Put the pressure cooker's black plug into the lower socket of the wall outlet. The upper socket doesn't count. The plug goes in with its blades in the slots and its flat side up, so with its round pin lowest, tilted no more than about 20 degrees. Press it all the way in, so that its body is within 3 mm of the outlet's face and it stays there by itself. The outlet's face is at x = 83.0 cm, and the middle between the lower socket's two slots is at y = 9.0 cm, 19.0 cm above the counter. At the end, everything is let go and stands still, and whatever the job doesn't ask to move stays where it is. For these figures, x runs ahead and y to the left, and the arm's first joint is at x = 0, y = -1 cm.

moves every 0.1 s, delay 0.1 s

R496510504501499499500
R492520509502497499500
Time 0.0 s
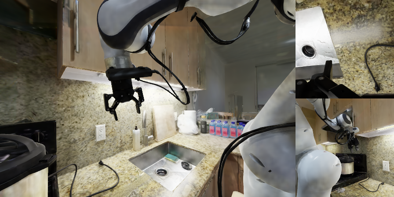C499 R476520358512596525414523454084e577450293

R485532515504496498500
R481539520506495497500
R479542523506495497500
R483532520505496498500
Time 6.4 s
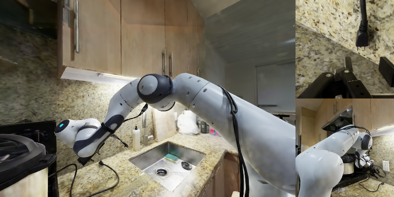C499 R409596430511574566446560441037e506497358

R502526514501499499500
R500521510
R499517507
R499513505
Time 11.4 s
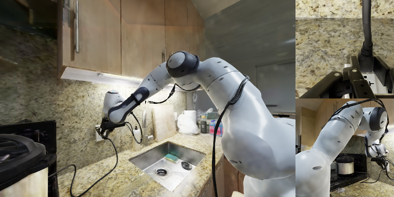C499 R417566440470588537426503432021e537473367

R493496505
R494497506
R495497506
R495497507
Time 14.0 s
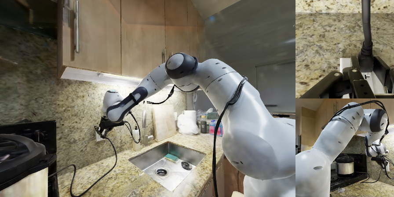C499 R414564441467587536427501431021e535474368

R495504504
R494504504
R493505505
R492505505
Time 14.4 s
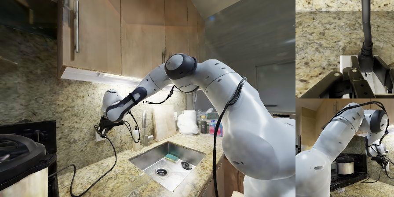C499 R413564442468587536427501432021e535475368

R492504506
R491504507
R490504508
R488504510
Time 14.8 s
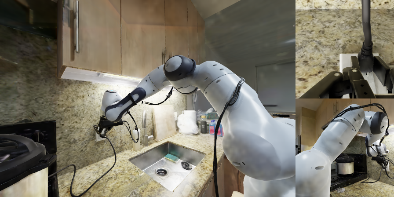C499 R412564443468588536427502432021e533477369

R486502512
R485500513
R485499514
R486500512
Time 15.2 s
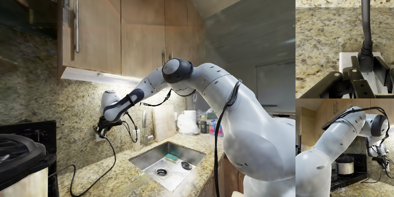C499 R410565445469588536427502432021e532479370

R486500513500499503490
R485500514501499504490
R484500515501499504490
R483500516501499504490
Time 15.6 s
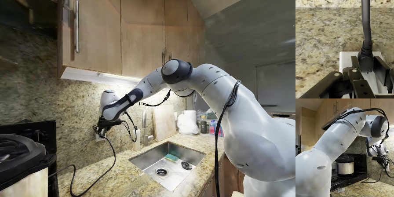C499 R410565445471589535426503432021e531479370

R482500517501499505490
R481500518501499505490
R482500517501499505490
R482500517501499505490
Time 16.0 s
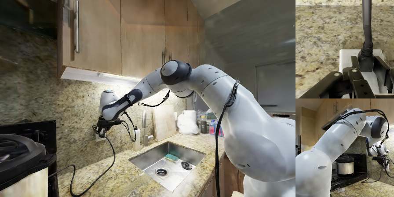C499 R409565446471589536426503432021e530480370

R480500519501499505490
R480500519501499506490
R480500519501499506490
R480500519502499506490
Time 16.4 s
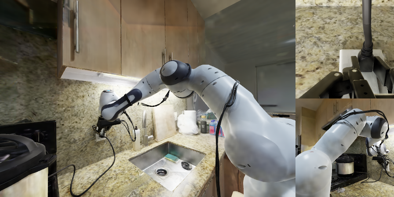C499 R409565446472589536426504433021e530481370

R480500519502499507490
R480500519502499507490
R480500519502499507490
R480500519502499507490
R480500519501499507490
R490500509501499503490
R500500500500500500490
R500500500500500500515
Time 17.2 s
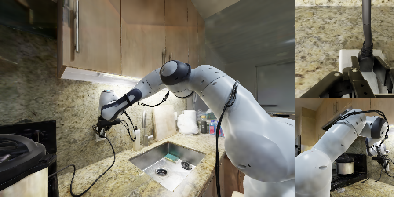C499 R409565446472589536426504433021e530481370

R500500500500500500515
R500500500500500500515
R500500500500500500509
hold
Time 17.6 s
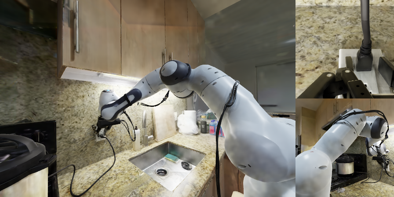C499 R409565446472589536426504432036e530481370

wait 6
R503491496
R506483492
R510471488
R515462483
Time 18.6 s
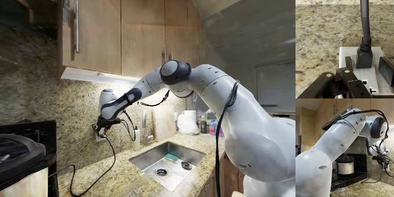C499 R409562446471589536426503433036e530479369

R518463480
R521468480
R520481484
R517493488
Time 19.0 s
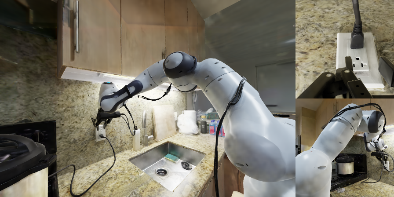C499 R410551443470588537426503433036e533474366

R514501491
R511504493
R510504494
R508501496
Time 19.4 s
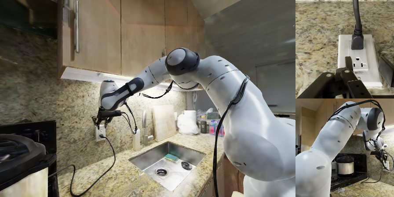C499 R412550441471589536426503433036e534471364

R505499497
R503498498
R501498499
R499499500
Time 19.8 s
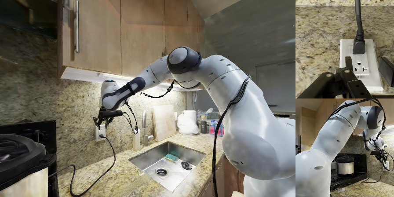C499 R414551440472589536426504432036e536470364

hold
hold
hold
hold
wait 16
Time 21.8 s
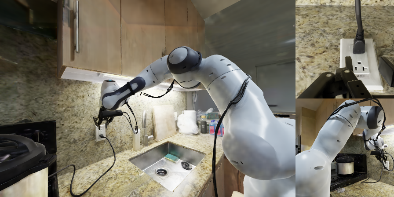C499 R414550440472589536426504433036e536470364

hold
hold
hold
hold
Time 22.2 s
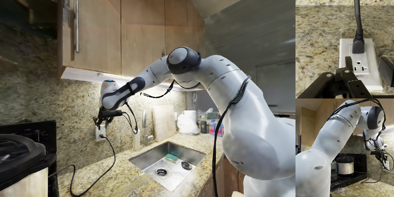C499 R414550440472589536426504432036e535471364

hold
hold
hold
hold
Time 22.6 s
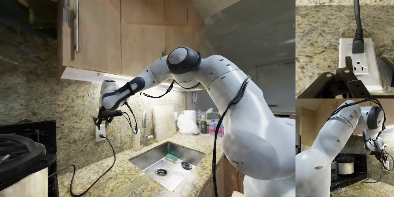C499 R414550440472589536426504432036e535471364

done
